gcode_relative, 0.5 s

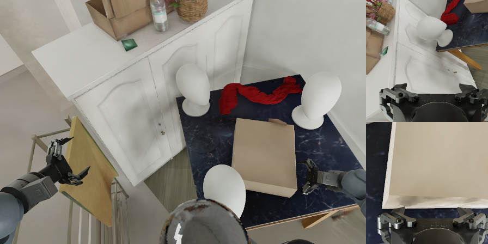R 340 -482 63, 52 26 -81, 83 -38 41, 103. L 408 309 472, 75 -32 -57, -65 -23 -73, 103. Camera -8 8 1117, 58 -4 -82, -17 -98 -8

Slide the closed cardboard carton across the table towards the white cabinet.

T1 G91 G1 X-0.3 Y7.8 Z-0.3 A0.8 B-0.6 C-1.2 S103.2
